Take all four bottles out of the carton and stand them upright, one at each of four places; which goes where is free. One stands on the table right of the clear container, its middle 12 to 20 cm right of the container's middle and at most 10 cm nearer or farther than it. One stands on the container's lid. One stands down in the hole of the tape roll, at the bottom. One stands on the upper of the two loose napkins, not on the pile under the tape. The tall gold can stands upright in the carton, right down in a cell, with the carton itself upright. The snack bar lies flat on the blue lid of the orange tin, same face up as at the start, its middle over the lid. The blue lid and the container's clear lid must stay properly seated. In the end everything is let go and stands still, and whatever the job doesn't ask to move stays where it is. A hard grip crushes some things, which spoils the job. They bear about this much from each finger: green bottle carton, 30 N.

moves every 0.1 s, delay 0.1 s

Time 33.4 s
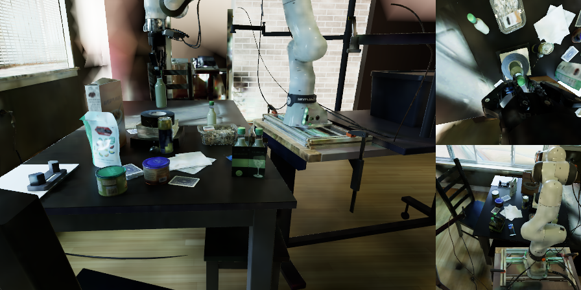C519 R436526570499600503477503403026e552429566

R492508498497497499490
R493508499497498499490
R495506499
R497503499
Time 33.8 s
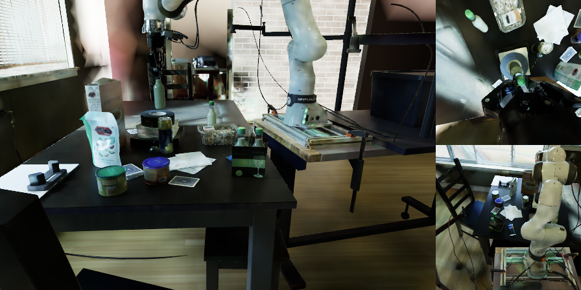C519 R434528569500600501479501402026e551430566

hold
R502498498
R503497498
R504498499
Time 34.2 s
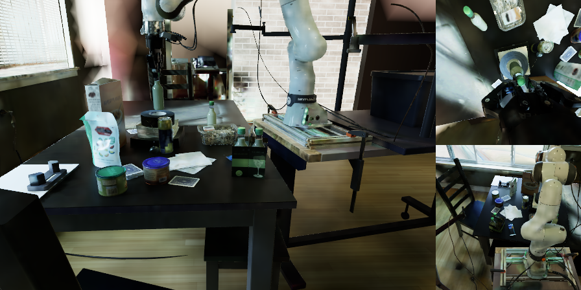C519 R433529569500600500480500402026e549431566

R503498499
R503499500
R503498500
R503498500
R503498500
R499513501
R496525502
R494534502
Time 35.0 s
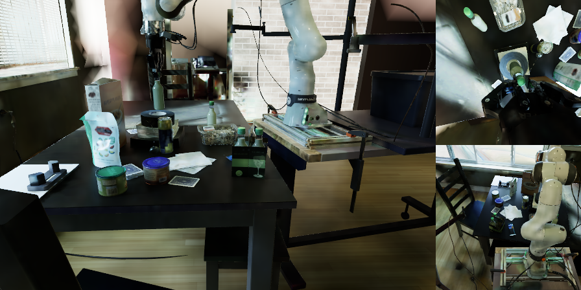C519 R434529569501600500480500402026e549431566

R492539502
R491537501
R492532501
R493526501
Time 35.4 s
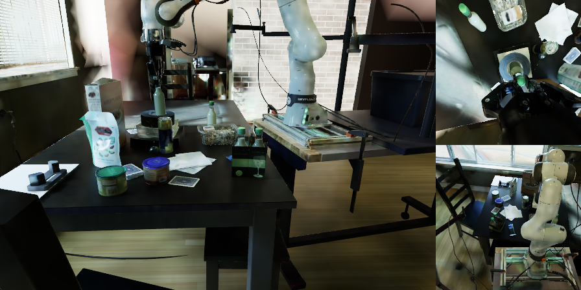C519 R434539570503600500479500402026e546433566

R494521500500499503490
R494518500500499503490
R494517500500499503490
R495518501
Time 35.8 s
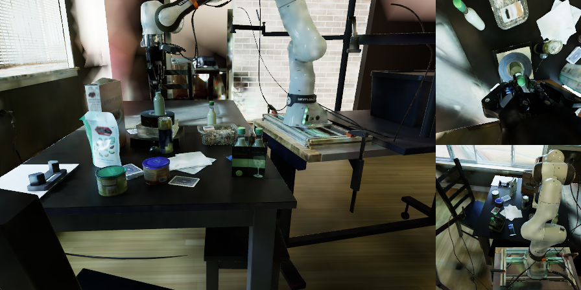C519 R433542570502600500479500402026e544434566

R495518501
R495516501
R495513501
R495511500
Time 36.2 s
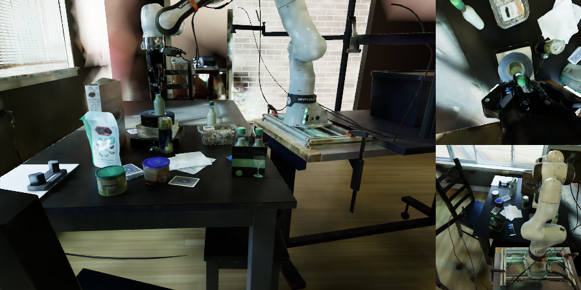C519 R433545570502600500479500402026e544435566

R495509500
R495508500
R495508501
R495508501
R496508501
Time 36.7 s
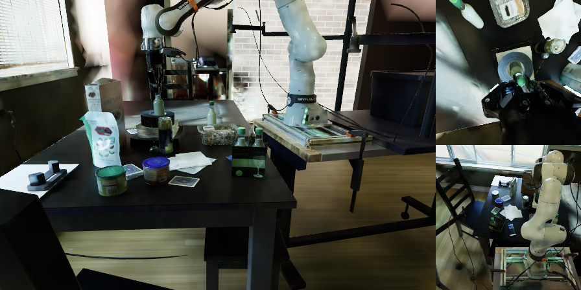C519 R433545570501600500480500402026e543435566

R497506500
R498505500
R499505500
R499505500
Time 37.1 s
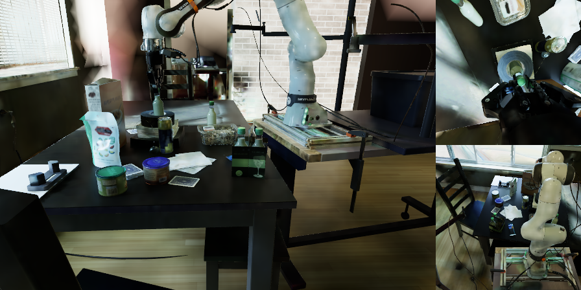C519 R432546570500600500480500402026e543435566

R500505500
R500505500
R500505500
R501504500
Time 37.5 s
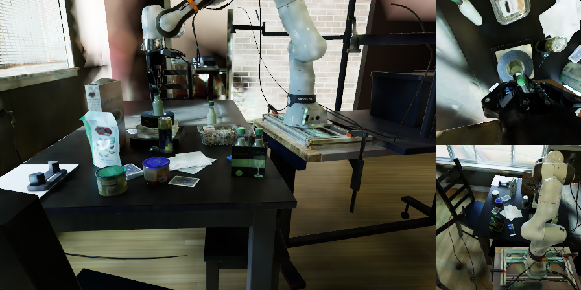C519 R432546570499600500480500402026e543435566

R501504500
R501504500
R501504500
R501504500
R501504500500500499518
R501504500500500499518
R501504500500500499518
R501501500501500499511
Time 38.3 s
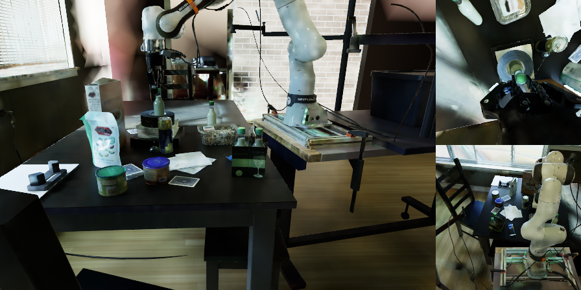C519 R432547570500600500480500402037e543435566

R503474497
R505447494
R515445484
R528450475
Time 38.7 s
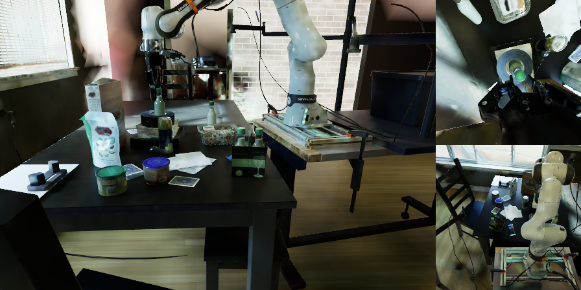C519 R431545569499600499481499402043e544435565

R538463468
R536477476501502498500
R539486475502502498500
R541491475502503498500
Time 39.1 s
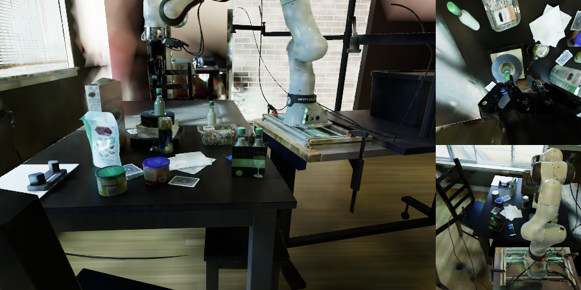C519 R436535560498600498483498401043e551430564

R544492471502503498500
R535492478503503499500
R535492477503502500500
R536494477503502501500
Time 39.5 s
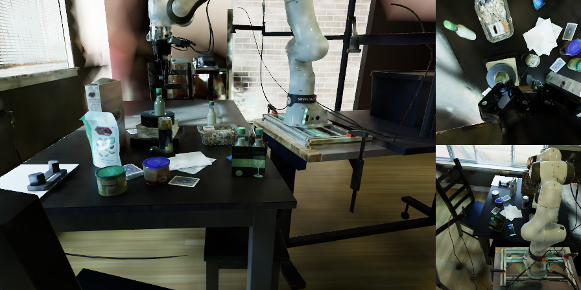C519 R445536551501600497483497401043e556427562

R539495473503502501500
R532494481504503501500
R533494480504503502500
R534495479504503502500
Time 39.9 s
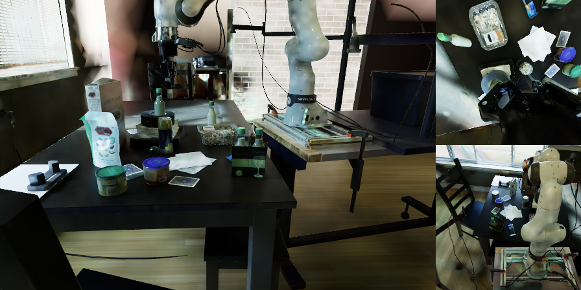C519 R453537542502600497483497401043e561424561

R538496474504502502500
R531495481504502502500
R532495480504502502500
R533495479504502502500
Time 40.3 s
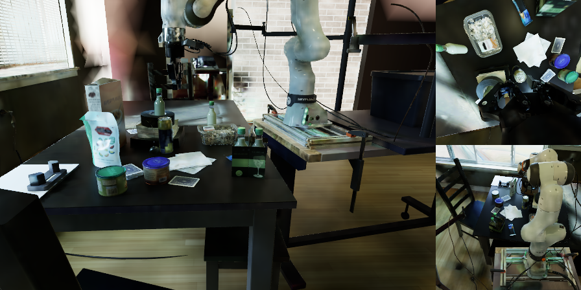C519 R461538533501600497483497401043e566422560

R536496475504502502500
R529495482503502502500
R530495481503502502500
R531495480503503502500
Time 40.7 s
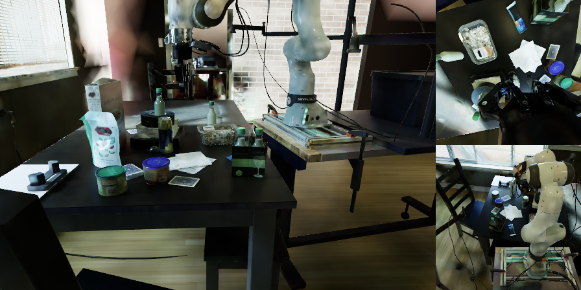C519 R469540524502600497484497401043e570421559

R535496475503503502500
R528495481503502502500
R529495480503502502500
R530495479503502502500
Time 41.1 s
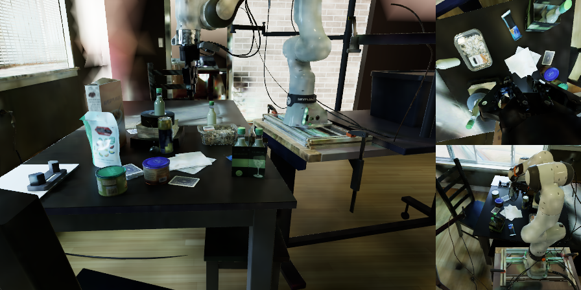C519 R477541516502600497484498401043e573420558

R533496475503503502500
R527495481503503502500
R528496480503502503500
R529496479503502503500
